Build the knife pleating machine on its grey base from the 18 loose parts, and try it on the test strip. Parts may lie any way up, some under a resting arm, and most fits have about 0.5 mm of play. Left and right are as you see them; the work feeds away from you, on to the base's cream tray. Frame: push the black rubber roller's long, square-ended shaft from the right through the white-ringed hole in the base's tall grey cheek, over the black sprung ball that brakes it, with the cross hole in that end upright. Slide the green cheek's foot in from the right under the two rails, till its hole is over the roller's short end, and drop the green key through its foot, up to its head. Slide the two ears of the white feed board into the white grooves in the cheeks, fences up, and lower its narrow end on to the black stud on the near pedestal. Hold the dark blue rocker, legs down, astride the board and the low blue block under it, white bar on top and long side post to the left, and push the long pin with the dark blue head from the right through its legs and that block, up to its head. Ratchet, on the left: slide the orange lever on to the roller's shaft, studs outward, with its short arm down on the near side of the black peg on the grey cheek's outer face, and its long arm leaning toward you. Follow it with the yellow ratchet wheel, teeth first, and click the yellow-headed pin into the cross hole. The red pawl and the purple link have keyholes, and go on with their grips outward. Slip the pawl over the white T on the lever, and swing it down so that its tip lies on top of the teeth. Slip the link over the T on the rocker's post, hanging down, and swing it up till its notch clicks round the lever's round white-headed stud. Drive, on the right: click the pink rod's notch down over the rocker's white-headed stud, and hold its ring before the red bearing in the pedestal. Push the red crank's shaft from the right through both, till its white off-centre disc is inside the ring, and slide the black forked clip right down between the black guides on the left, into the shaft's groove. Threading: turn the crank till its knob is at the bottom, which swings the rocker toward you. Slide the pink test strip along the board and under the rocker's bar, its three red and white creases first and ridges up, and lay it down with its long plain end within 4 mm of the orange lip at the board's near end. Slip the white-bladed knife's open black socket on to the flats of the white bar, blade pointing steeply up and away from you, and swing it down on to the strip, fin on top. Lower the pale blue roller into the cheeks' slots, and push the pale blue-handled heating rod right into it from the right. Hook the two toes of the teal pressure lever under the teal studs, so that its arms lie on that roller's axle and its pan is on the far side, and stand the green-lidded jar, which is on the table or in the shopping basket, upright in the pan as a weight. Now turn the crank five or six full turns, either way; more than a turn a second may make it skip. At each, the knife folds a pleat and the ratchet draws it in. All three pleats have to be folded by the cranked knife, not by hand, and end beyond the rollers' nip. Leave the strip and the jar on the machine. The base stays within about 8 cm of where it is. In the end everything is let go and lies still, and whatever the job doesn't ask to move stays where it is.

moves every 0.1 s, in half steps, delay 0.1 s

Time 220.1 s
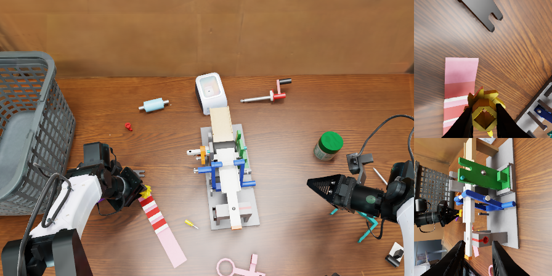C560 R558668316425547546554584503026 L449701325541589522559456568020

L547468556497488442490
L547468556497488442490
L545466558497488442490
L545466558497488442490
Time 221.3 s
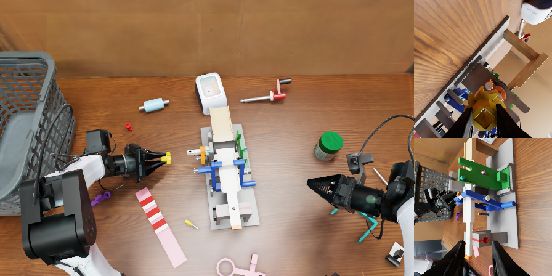C560 R558668316425547546554584503026 L464694349586537535502429570020

L542490494474502467490
L540498492479504475490
L534500492481504481490
L532502490481504485490
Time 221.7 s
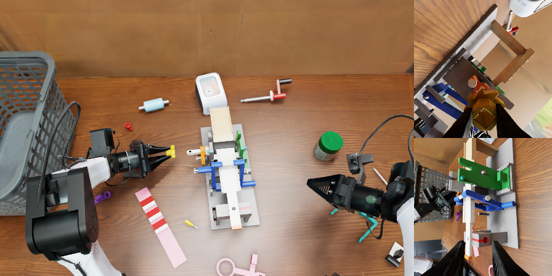C560 R558668316425547546554584503026 L468692350589529534494433574020

L532504492485504489490
L530504492487504491490
L530504492487504491490
L530504492488504493490
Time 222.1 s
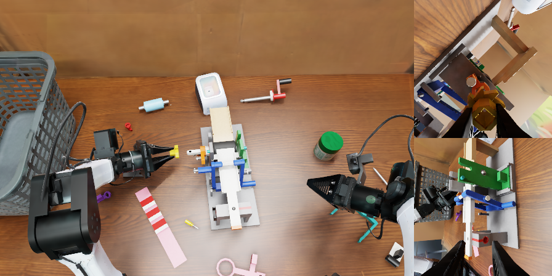C560 R558668316425547546554584503026 L470692350590528534492434575020

L528504495490504493490
L522504495490504495490
L516504495490502495490
L516506495492504496490
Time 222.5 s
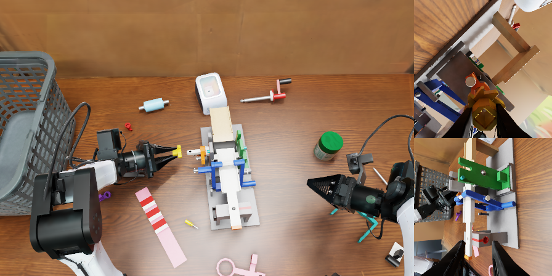C560 R558668316425547546554584503026 L472692350590527534491435576020

L516506493492504496490
L514504495494504496490
L510504495494502496490
L506504498494502498490
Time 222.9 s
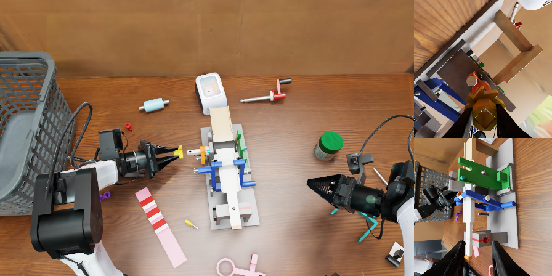C560 R558668316425547546554584503026 L473692350591527532492437577020

L504504498
hold
L500496504
L500494504
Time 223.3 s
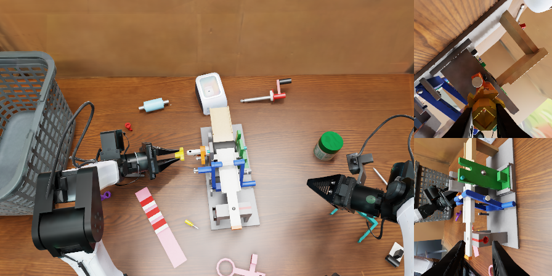C560 R558668316425547546554584503026 L473693349591528531491439579020

L500494504
L500494504
L500494504
L500494504
L500496502
hold
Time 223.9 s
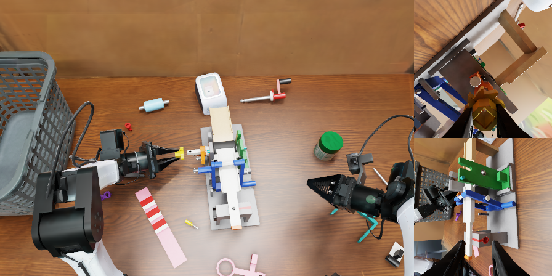C560 R558668316425547546554584503026 L473693349591527531492439578020

hold
hold
L506498500502502498490
L512496499
L514498499502504496490
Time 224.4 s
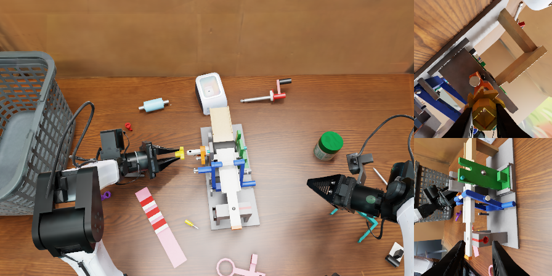C560 R558668316425547546554584503026 L474692349591527531493436577020

L510502497
L504504496494500496490
L500504498494498498490
L500504498
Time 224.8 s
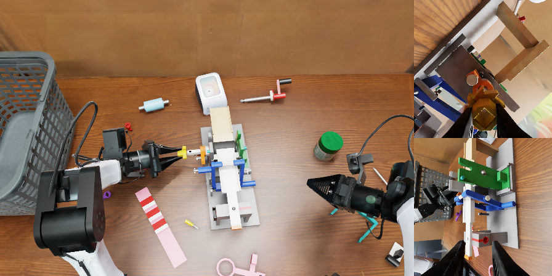C560 R558668316425547546554584503026 L475692349592525530493436577020

L500504498
L500504498
L500506498
L500506496
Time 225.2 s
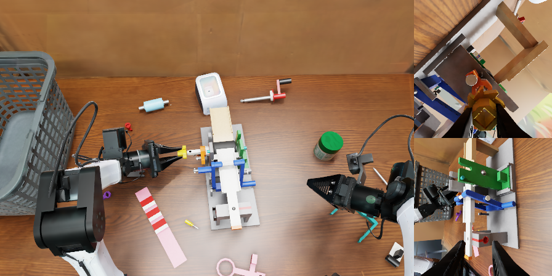C560 R558668316425547546554584503026 L475692350592525530492437577020

L500506496
L500506496
L500506496
L500506496
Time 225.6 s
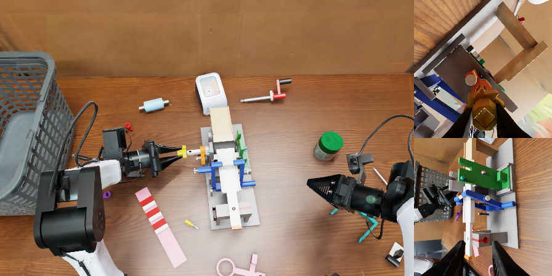C560 R558668316425547546554584503026 L475692350592525530492437577020

L500506496
L500504498
hold
hold
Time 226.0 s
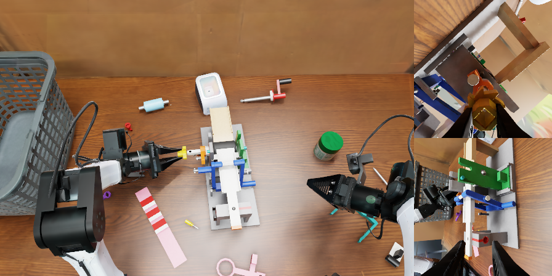C560 R558668316425547546554584503026 L475692349592525530492438578020

L504502500
L508502502500502500490
L512502501
L512502501
L508500504
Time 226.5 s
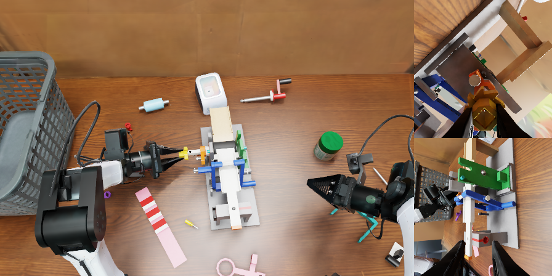C560 R558668316425547546554584503026 L477692349593525529493437577020

L504502502
hold
hold
hold
